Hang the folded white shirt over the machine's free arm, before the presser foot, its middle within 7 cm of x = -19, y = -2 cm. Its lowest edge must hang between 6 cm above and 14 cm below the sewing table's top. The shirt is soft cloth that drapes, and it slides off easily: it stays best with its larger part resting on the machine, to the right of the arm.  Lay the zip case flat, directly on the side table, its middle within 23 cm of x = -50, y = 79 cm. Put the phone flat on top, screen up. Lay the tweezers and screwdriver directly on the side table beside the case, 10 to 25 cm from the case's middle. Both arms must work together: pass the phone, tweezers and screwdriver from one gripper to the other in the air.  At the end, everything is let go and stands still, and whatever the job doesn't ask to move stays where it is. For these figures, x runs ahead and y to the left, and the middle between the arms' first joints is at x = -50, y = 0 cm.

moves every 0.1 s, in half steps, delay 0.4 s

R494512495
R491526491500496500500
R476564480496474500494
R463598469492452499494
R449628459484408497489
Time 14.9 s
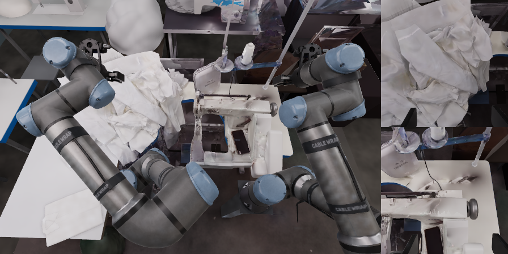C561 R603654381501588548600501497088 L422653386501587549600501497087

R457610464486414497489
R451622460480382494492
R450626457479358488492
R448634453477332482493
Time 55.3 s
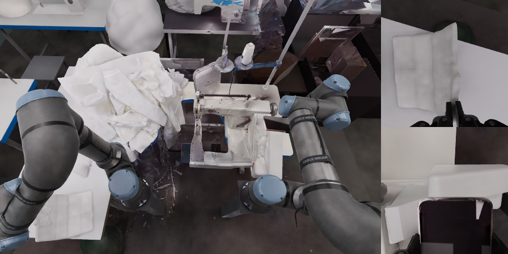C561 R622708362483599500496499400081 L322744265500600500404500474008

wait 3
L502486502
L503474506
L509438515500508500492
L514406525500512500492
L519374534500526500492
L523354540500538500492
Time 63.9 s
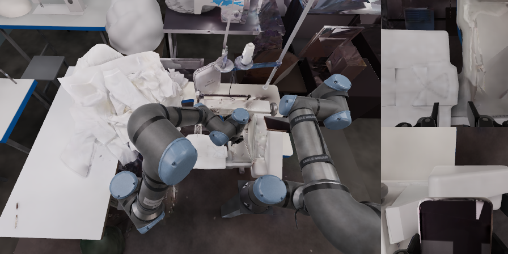C561 R622707362483599500496500400081 L557747359499600500600501497040

L367314615500420498511
L366324631500404500509
L374348660500388500511
L382368682500378500510
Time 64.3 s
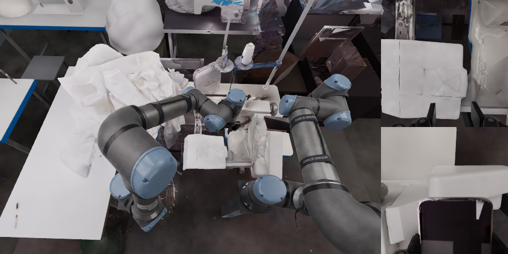C561 R622707362483599500496500400081 L546725367499600500600501509047

L399402708500370500511
L416430726500364500510
L435462741500362500511
L448484748500362500509
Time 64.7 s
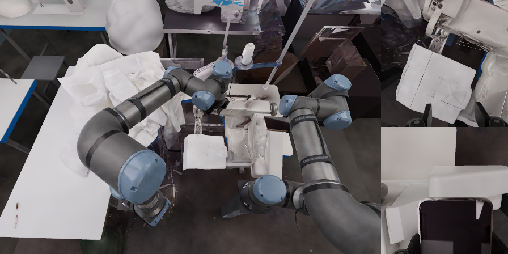C561 R622707362483599500496500400081 L529703387500600499584500554058

L464506752500368500511
L474522751500374500509
L490540746500386500510
L501552741500396500509
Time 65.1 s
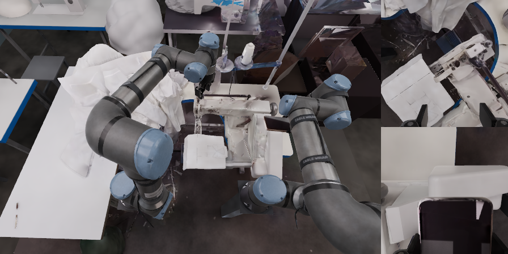C561 R622707362483599500496500400081 L520697415500600500541500591067

L516568730500412500510
L527578721500424500508
L534588704500444500510
L540596690500458500508
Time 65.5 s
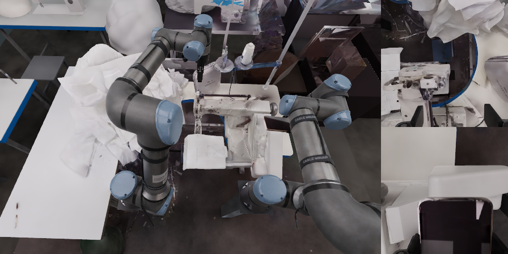C561 R622707362483599500496500400081 L519700444500600500493500600076

L537600656500474500505
L531602623500484500500
L523588584500492500500
L517572556
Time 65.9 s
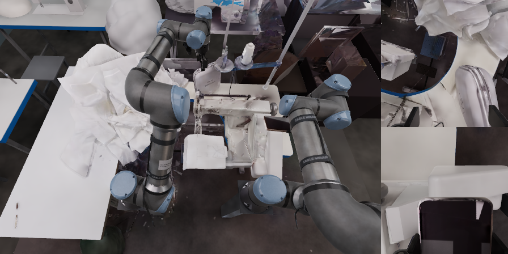C561 R622707362483599500496500400081 L522708467500600500469500595084

L511550533
L506532519
L503520510
L503512506
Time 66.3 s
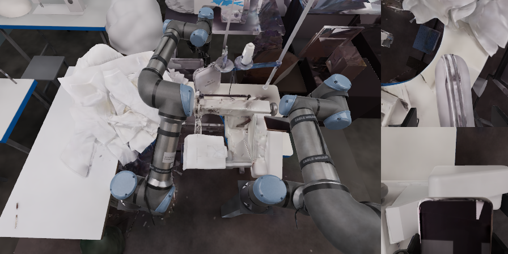C561 R622707362483599500496500400081 L525719481500600500463500593087

L502508504
L502506502
L502504502
hold
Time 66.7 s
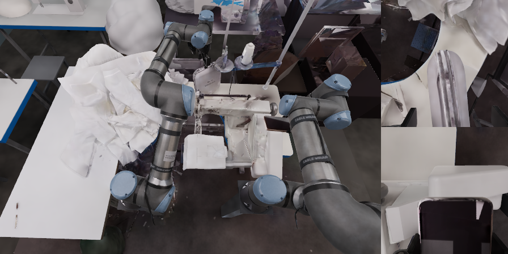C561 R622707362483599500496500400081 L526722483500600500463500593087

hold
hold
hold
hold
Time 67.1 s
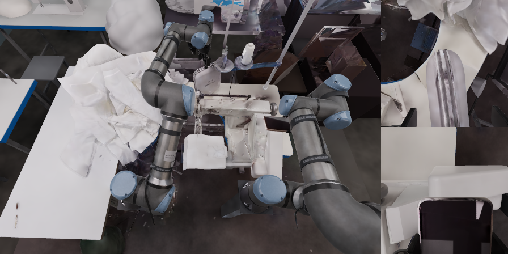C561 R622707362483599500496500400081 L526723484500600500463500593087

L499510494500498500500
L497522490500494502500
L497546486500492502500
L495564484500488500500
L495578486500490500500
L497586490500494500500
L499574494
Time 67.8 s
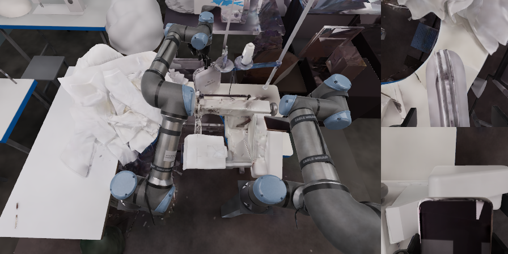C561 R622707362483599500496500400081 L526726483500600500461500592087

L498560496
L498542498500498500460
L498528498500500500460
L498518498500500500460
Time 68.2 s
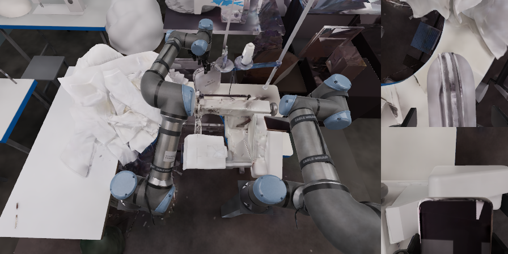C561 R622707362483599500496500400081 L525736482500600500458500591087

L498510498
L498506498500500500460
L498504498498500500460
L488498499498500500460
